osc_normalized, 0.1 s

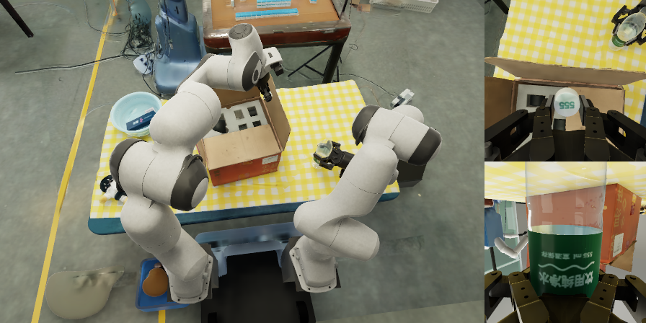R 409 -331 126, 48 87 -1, -87 48 3, 45. L 527 -99 382, 13 -29 -95, -97 -25 -5, 30. Camera -194 36 1192, 48 -2 -88, -8 -100 -1

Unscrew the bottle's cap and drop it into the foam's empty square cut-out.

[0.003, -0.001, 0.001, 0.000, 0.000, 0.000, 0.88, 0.044, 0.060, -0.056, 0.042, 0.001, 0.012, 1.00]
